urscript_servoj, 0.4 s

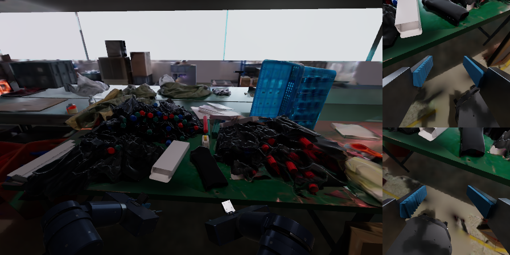R joints 129 -112 36 104 -5 -112 -143, 495 -97 157, 61 23 -76, 35 -94 0, 67. L joints -104 -108 143 -126 16 105 -12, 534 131 156, 59 -38 -71, -54 -84 0, 51. Torso joints 489. Base. Head 0 26. Camera 142 1 669, 90 -1 -44, -1 -100 0
servoj([2.2551, -1.9579, 0.6362, 1.8187, -0.0903, -1.9524, -2.5035]) # right
rq_move(70) # right
servoj([-1.8071, -1.8881, 2.4886, -2.2005, 0.2755, 1.8340, -0.2041]) # left
rq_move(114) # left
set_torso([0.489])
set_base([0.000, 0.000, 0.0000])
set_head([0.0000, 0.4591])

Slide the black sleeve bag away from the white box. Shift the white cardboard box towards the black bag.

rq_move(71) # right
rq_move(115) # left
set_base([0.007, 0.005, -0.0063])
